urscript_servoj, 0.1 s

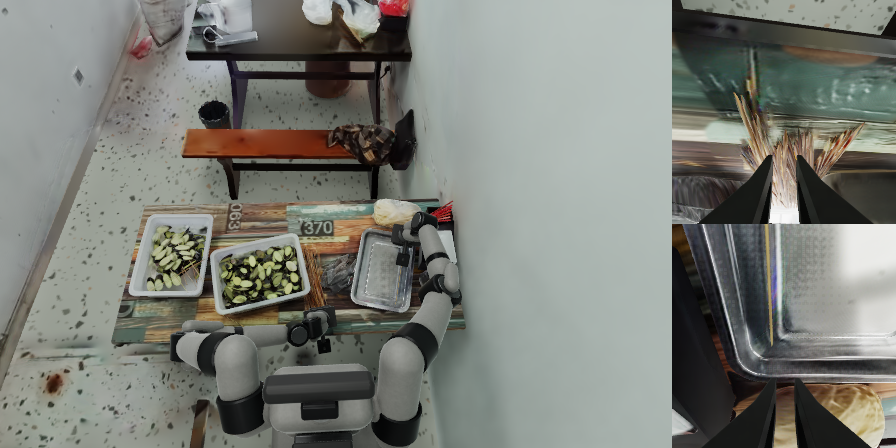R joints -49 28 -40 -47 -93 -55 -26, 553 -305 81, 23 -6 -97, 26 97 0, 11. L joints -31 39 -87 -117 -95 8 -74, 314 11 28, 47 6 -88, -12 99 0, 15. Camera -85 -16 1310, 51 -3 -86, -5 -100 1
servoj([-0.8574, 0.4943, -0.6947, -0.8117, -1.6313, -0.9572, -0.4609]) # right
rq_move(223) # right
servoj([-0.5475, 0.6839, -1.5253, -2.0336, -1.6606, 0.1345, -1.2954]) # left
rq_move(213) # left

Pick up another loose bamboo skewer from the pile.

rq_move(221) # right
servoj([-0.5438, 0.6810, -1.5237, -2.0223, -1.6626, 0.1270, -1.2717]) # left
rq_move(212) # left
